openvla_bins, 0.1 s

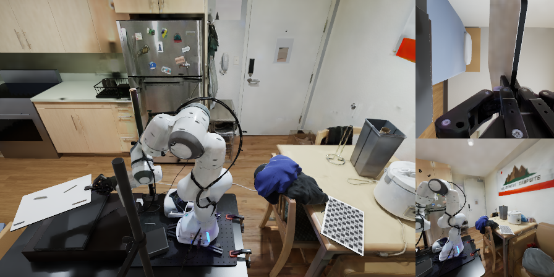R -565 239 981, -96 19 -21, -4 -83 -55, 7. Camera 1017, 0 -84 -54

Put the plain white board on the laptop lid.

128 128 128 128 128 128 0
